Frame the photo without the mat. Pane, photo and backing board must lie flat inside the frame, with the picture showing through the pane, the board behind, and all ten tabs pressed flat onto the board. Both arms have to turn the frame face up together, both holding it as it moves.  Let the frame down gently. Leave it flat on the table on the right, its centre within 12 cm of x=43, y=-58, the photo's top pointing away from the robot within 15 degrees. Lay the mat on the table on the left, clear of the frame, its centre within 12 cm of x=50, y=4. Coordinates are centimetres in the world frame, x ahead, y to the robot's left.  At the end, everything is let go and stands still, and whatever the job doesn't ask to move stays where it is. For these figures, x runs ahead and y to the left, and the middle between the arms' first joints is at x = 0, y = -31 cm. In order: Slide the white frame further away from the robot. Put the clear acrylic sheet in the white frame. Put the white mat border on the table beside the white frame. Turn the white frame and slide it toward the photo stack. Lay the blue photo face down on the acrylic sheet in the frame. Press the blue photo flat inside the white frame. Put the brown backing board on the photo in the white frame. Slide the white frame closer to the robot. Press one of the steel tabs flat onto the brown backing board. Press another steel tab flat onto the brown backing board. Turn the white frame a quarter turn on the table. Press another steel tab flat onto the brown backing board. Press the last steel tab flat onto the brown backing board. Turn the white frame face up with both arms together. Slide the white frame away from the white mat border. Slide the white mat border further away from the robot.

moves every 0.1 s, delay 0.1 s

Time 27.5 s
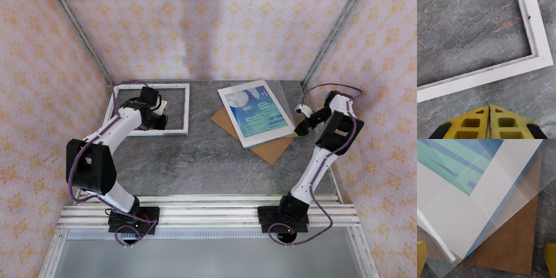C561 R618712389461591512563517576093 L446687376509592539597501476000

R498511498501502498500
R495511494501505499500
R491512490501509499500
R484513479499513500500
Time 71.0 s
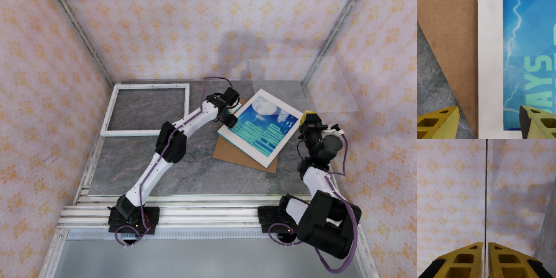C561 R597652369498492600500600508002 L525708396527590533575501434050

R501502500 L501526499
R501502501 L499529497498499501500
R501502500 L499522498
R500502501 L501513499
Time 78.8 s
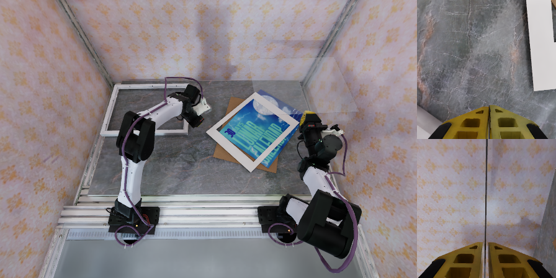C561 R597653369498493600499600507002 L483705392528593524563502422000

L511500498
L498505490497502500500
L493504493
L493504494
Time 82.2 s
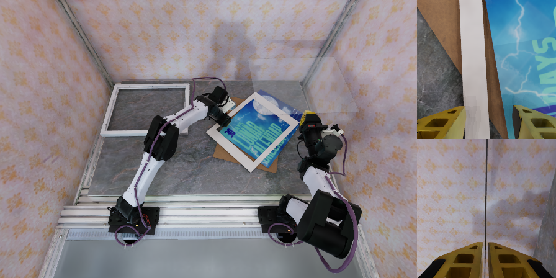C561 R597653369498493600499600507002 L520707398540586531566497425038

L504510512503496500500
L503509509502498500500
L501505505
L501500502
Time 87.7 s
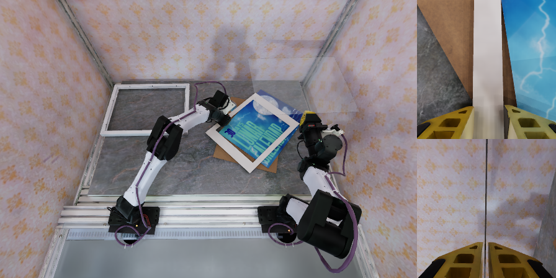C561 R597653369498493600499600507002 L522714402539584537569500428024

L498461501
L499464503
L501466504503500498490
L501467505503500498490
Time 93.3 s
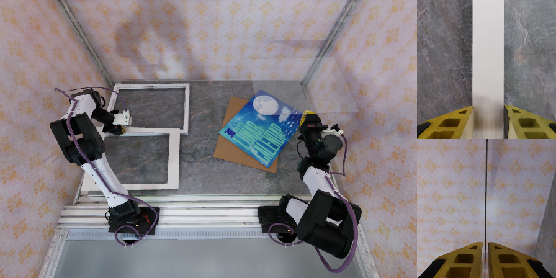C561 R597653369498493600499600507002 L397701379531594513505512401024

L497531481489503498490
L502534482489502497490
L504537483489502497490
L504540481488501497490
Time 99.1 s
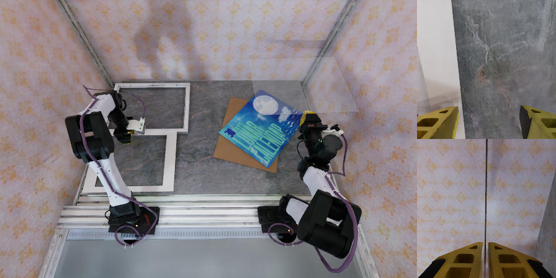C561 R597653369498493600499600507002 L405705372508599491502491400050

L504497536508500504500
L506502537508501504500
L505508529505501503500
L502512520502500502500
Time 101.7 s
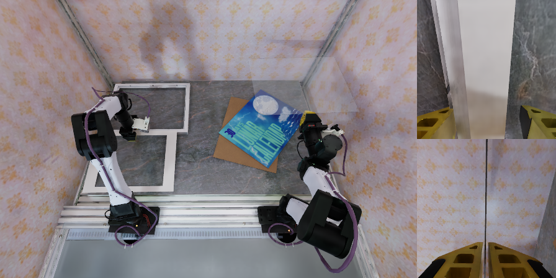C561 R597653369498493600499600507002 L407712379503600500502500400050

L499494494
L499494495
L499494497
L498495497
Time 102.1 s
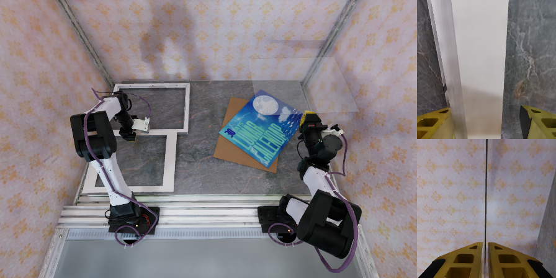C561 R597653369498493600499600507002 L407711378503600501501501400050

L498497497
L499499497
L500501497
L501501497
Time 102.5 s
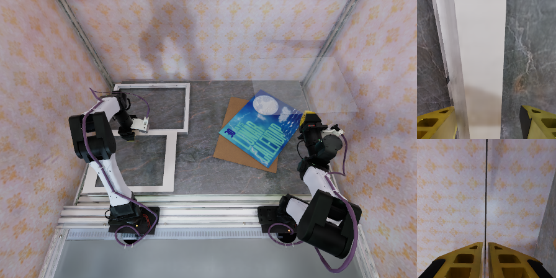C561 R597653369498493600499600507002 L406710378503600503501503400050

L501501497
L501501497
L501500498
L501500498
L501500498
L501500498
L501500498
L501489496497497499500
L502478495496494499500
L511473496497482500506
L520472501501470501506
L530478501503456502509
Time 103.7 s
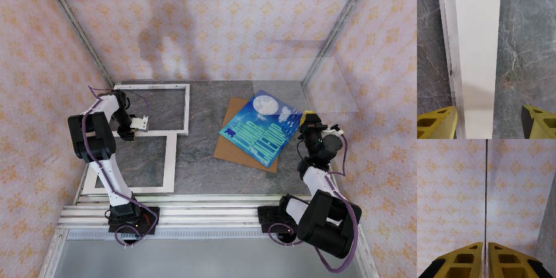C561 R597653369498493600499600507002 L407707375503600498509498400054

L538483503504448502506
L542492499503443501510
L541499496502440500507
L541502496502439500510
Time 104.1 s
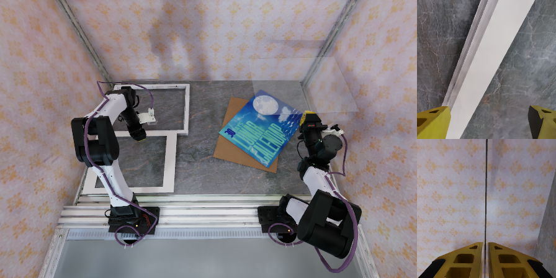C561 R597653369498493600499600507002 L419701373501600499550499413066

L541501499504439501507
L541500502506439501508
L542500504507439501505
L542501506509441500500
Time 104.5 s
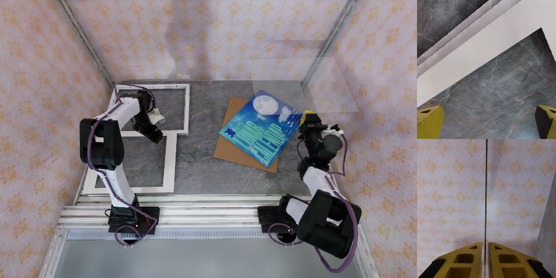C561 R597653369498493600499600507002 L432702366499600495587498451077

L543501508510444500500
L543504507509460500500
L543506506508475499500
L530505509508486499500
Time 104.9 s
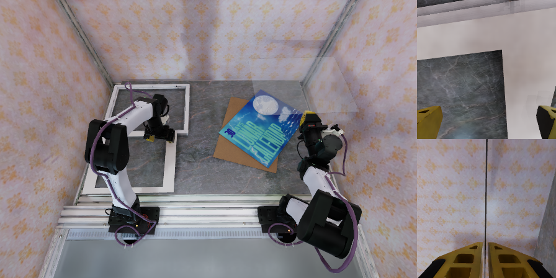C561 R597653369498493600499600507002 L446703362498600496600502492078

L517504512508491499500
L507502515508493499500
L504502516507495499500
L504501516507497499500
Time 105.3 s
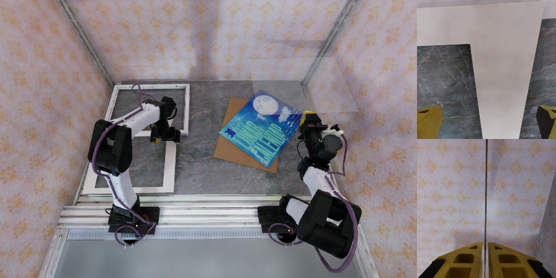C561 R597653369498493600499600507002 L451704361497600496600502498078

L504501516507497499500
L504501515507498499500
L503501511505499499500
L502501507503500500500
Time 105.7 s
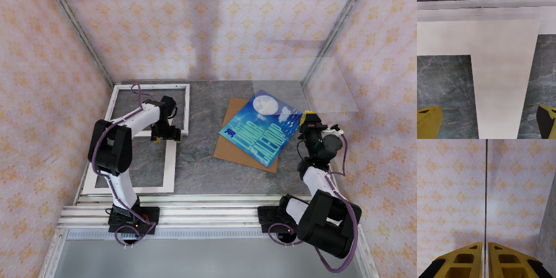C561 R597653369498493600499600507002 L452704363498600500600502501078

L501501503
hold
hold
hold
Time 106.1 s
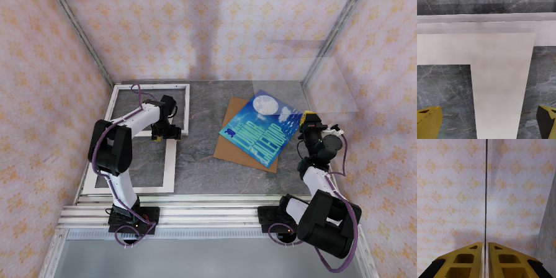C561 R597653369498493600499600507002 L452704365498600503600502502078

hold
L506509502501500499496
L513517505502499499500
L510524501500499499492
L507528496497500500495
L502524495496500501500
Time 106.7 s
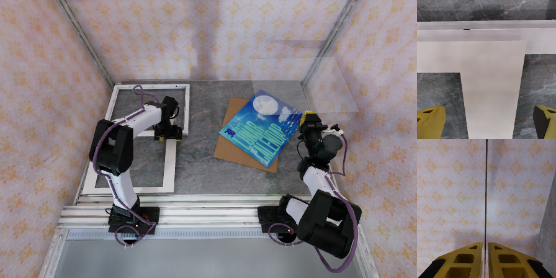C561 R597653369498493600499600507002 L454707366499600505600501502071

L502516497497500501500
L502510499
L502508498
L502508497
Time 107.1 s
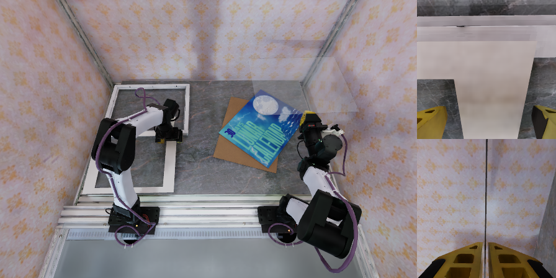C561 R597653369498493600499600507002 L454710365499600504600501503070

L501508497
L501508497
L500506497
L500503498
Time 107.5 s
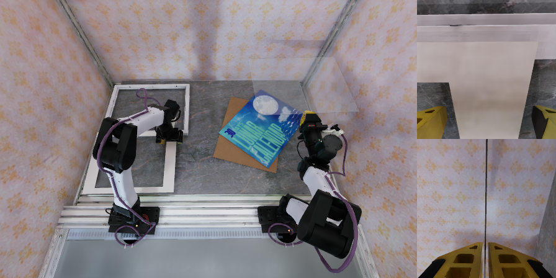C561 R597653369498493600499600507002 L454711365498600503600502502070

hold
hold
hold
L500500500500500500460
L500500500500500500460
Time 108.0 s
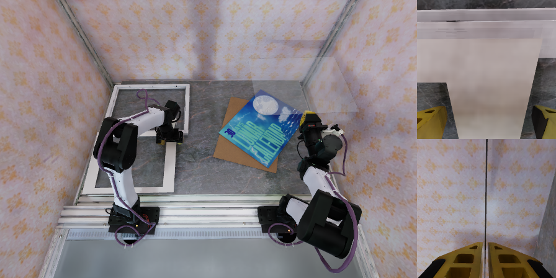C561 R597653369498493600499600507002 L454712365498600502600502502061

L500500500500500500460
L500500500500500500460
L500500500500500500460
L500500500500500500460
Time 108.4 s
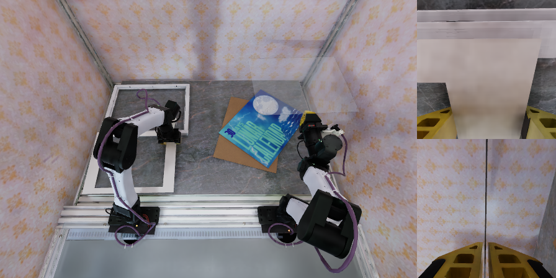C561 R597653369498493600499600507002 L454712365498600502600502502049

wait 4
L503499495
L505499491501499499490
L507499487
L509499483
L508503484500501499490
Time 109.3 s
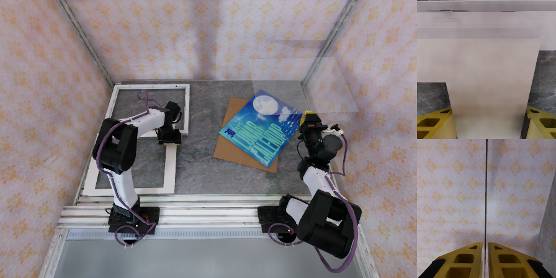C561 R597653369498493600499600507002 L455712363498600503600502503049

L505508487499501500490
L502504493
L502498502
L502498502
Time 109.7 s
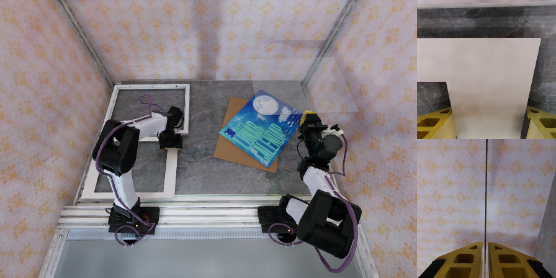C561 R597653369498493600499600507002 L456714359497600501600503502049

L502498502
L502498502
L502498502
L502498502
L502498502
L502498502
L502498501
L501498501
L501498502
L501498502
L501498501
L502498501
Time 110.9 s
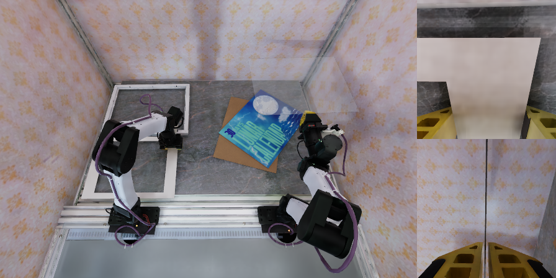C561 R597653369498493600499600507002 L456714359497600501600503502049

L501498501501500499517
L501498501500500499517
L500499499499500499515
L499499494497500500500
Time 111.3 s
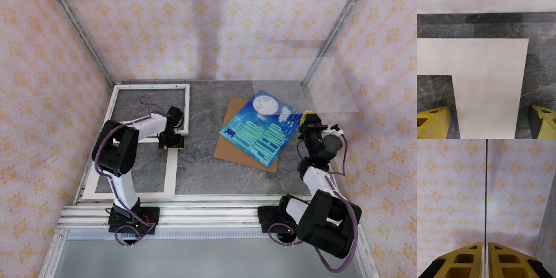C561 R597653369498493600499600507002 L457714360498600503600502502064

L497486491495503501500
L496474489494505502500
L487466495495518501500
L480460504497530500500
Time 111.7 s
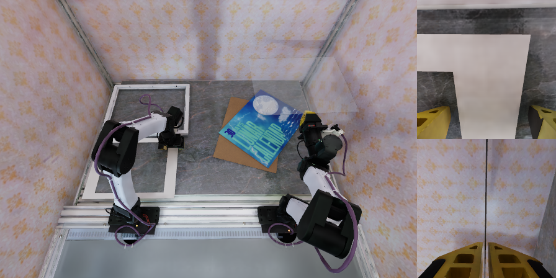C561 R597653369498493600499600507002 L456713359497600502600503501064

L467464511497544500495
L455471514496554501495
L449479513495559501494
L450484512495562501500
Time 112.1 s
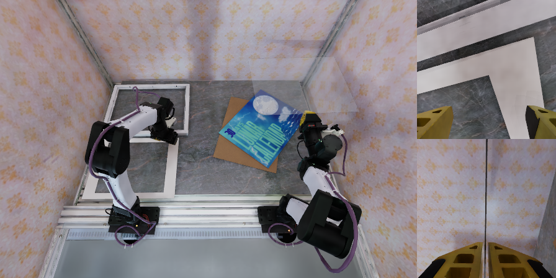C561 R597653369498493600499600507002 L446705365498600505594504466059

L452488511494563500494
L454492511493563499500
L455496510492563499500
L456499508492563498500
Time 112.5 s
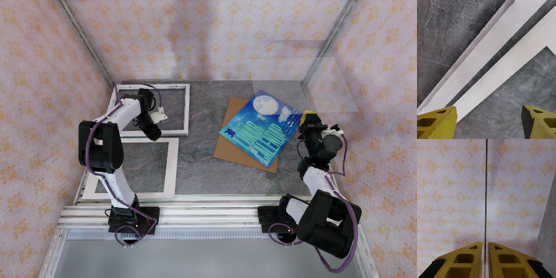C561 R597653369498493600499600507002 L429700373497600507564507423053

L458500508492560498500
L459500509493557497500
L460506510493541496500
L461511508493525496500
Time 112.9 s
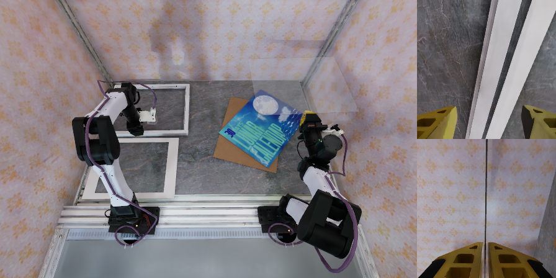C561 R597653369498493600499600507002 L414699381498600507518508402053

L476511501493514495500
L491508494493509495500
L502504491493507495500
L504502492494505495500
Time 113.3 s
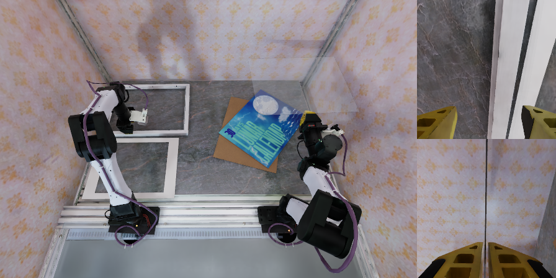C561 R597653369498493600499600507002 L405702384498600507506507400053

L504502492494504495500
L504502492494503495500
L504502492494503495500
L504503491494502496500
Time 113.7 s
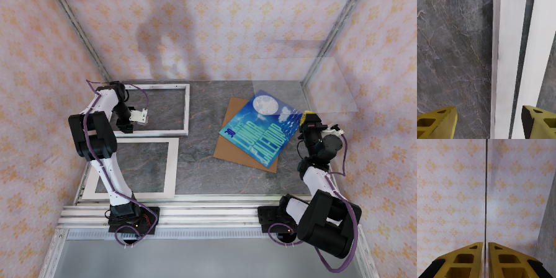C561 R597653369498493600499600507002 L405702384500600506503506400053

L503502492495501498500
L501501494
L499500497
hold
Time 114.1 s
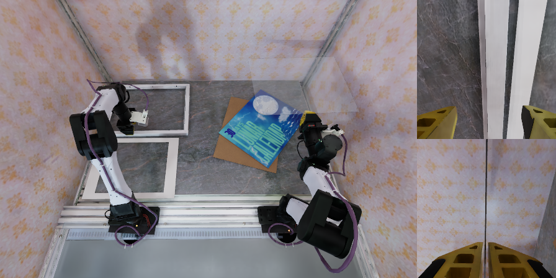C561 R597653369498493600499600507002 L407703382503600501501501400053

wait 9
L500509504502499500500
L500519507503499501500
L500522505
L501523501501499500500
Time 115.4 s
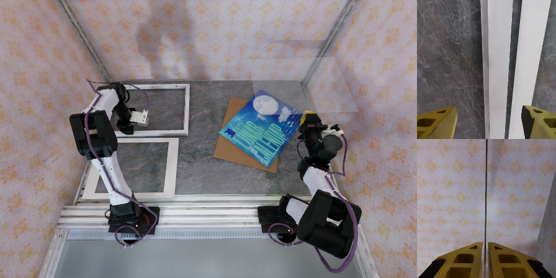C561 R597653369498493600499600507002 L406704383503600502501502400053

L502521498
L502518498499499500500
L502514497
L502512497
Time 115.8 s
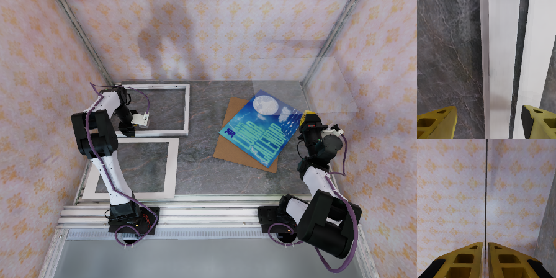C561 R597653369498493600499600507002 L406708383503600502501502400053

L502509497
L502508497
L502508497
L502508497
L502507498
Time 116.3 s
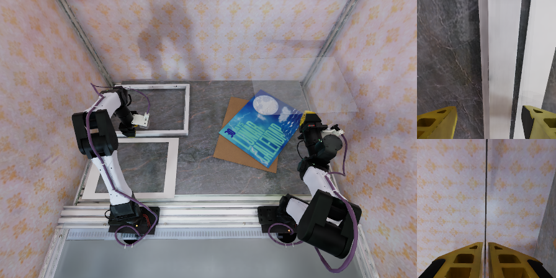C561 R597653369498493600499600507002 L406709383503600501502501400053

L501504500
L501502501
hold
hold
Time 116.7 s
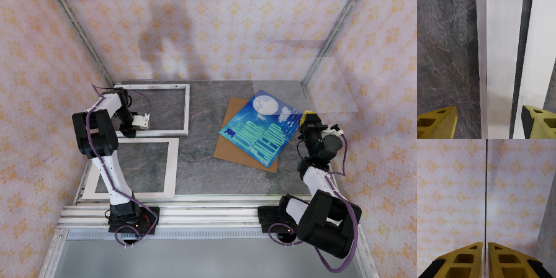C561 R597653369498493600499600507002 L406710382503600501503501400053

hold
hold
L500500499500500500460
L500500499500500500460
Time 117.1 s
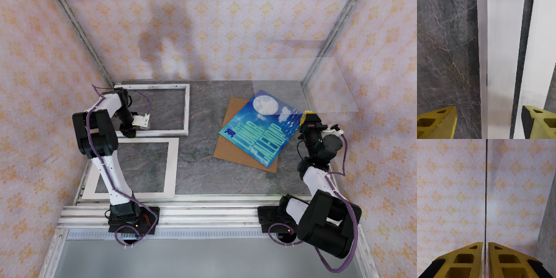C561 R597653369498493600499600507002 L406710382503600501503501400044

L500500499500500500466
L499499502501501500483
L499499502501501500483
L500499501501501500483
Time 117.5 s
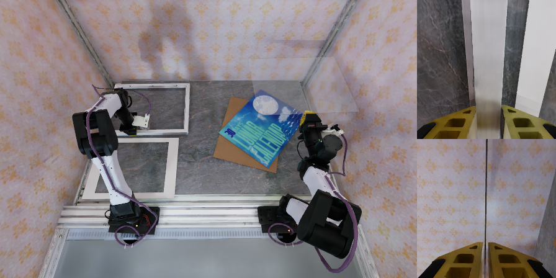C561 R597653369498493600499600507002 L407711382503600500503500400018

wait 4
L500488499500500500490
L501477497499500500490
L500478499500499500490
L500478502501498500490
L506478501502493500490
L514476499502489500490
L523477496502482500490
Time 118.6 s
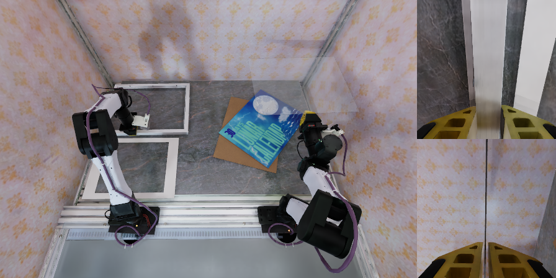C561 R597653369498493600499600507002 L407710382503600500504500400018

L531477493503478500490
L537477487503475500490
L539478484503473500490
L539480483503472500490
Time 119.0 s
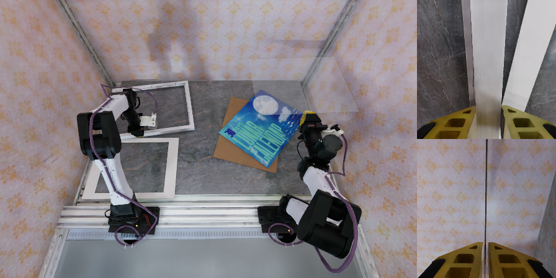C561 R597653369498493600499600507002 L417709378503600499519499402018

L538481482504471501490
L538482482504469501490
L538482483504468501490
L539482487503468501490
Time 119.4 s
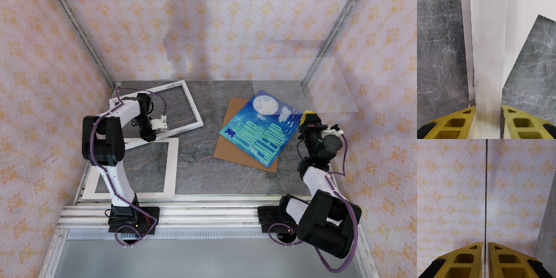C561 R597653369498493600499600507002 L431709371503600499538498408018

L539482490503467501490
L539483494503467502490
L538483496503467502490
L537483501502467502490
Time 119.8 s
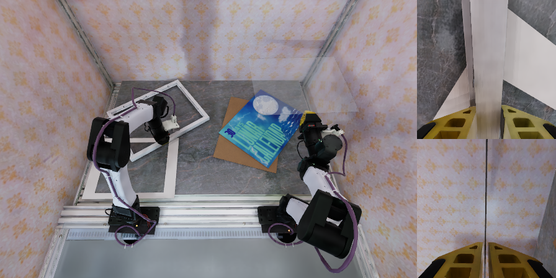C561 R597653369498493600499600507002 L446708366502600499559498419018

L536483506502467502490
L536483514502467502490
L537485519502469502490
L536486524502471503490
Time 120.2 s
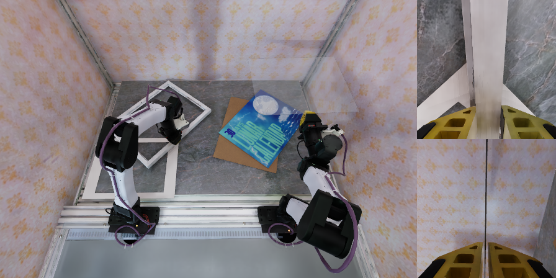C561 R597653369498493600499600507002 L459707366502600499578498437018

L534486527501472503490
L528486529502475503490
L523486528502478503490
L517488524502482503490
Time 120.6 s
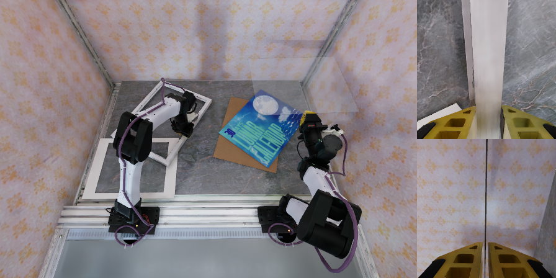C561 R597653369498493600499600507002 L472708374502600500590498456018

L515491522503485502490
L512494518503488502490
L511497517504490502490
L508501513504493501490
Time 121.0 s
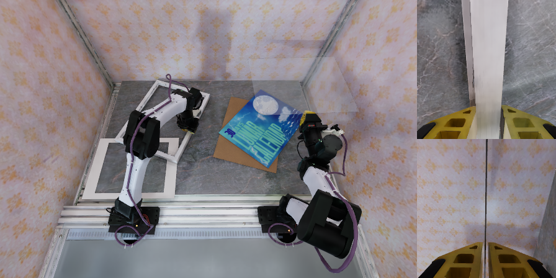C561 R597653369498493600499600507002 L476709380500600501594500466018

L506505509503495500490
L504502506503496500490
L503501504502497500490
L502501504502497500490
L502501504502497500490
L502501504502496500490
L502501504502497500490
L502501504502497500490
L502501504502497500490
L503501503501497500490
L503501503501497500490
L503501503501497500490
L503501503501497500490
L503501503501497500490
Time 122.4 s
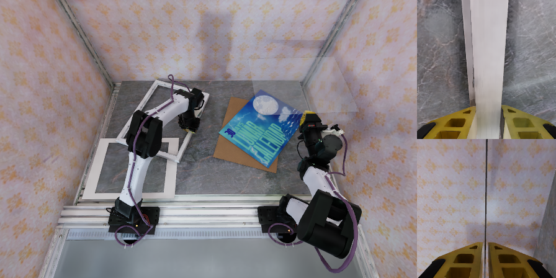C561 R597653369498493600499600507002 L477710381499600501595502469018

L502501503
L501501503
L501501503
L501500503
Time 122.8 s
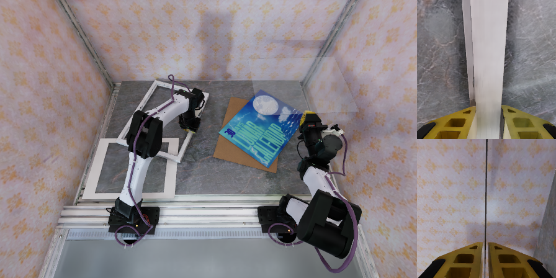C561 R597653369498493600499600507002 L478710381499600502595502470018

L500501502
hold
hold
L500500501500501500530
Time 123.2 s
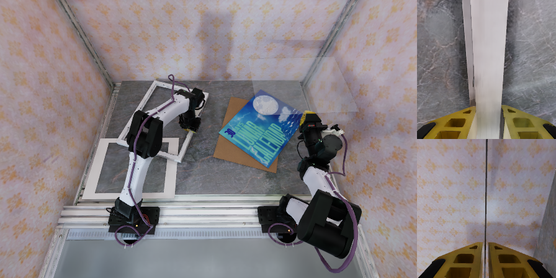C561 R597653369498493600499600507002 L478710382499600502596502471018

L500501501500501500530
L499500499499501501524
L496494494498503501500
L495478491498504501500
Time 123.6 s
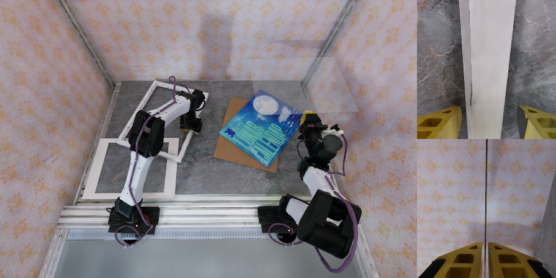C561 R597653369498493600499600507002 L478713383499600502597502474046

L495467488497505501500
R500499499 L496454489497509499500
R500498499 L498444489497513496500
R478501504501493499499 L484439481497521490500
